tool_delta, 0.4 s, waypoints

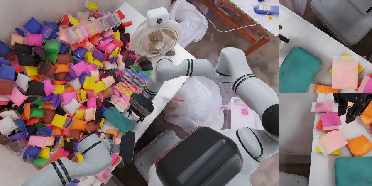R -24 794 93, -35 82 -45, -78 1 62, 47. L -123 756 -31, -2 100 1, -11 0 -99, 22. Camera 849, 0 97 26, 100 0 0

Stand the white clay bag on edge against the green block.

R505499506500501499481 L515502520500500501478
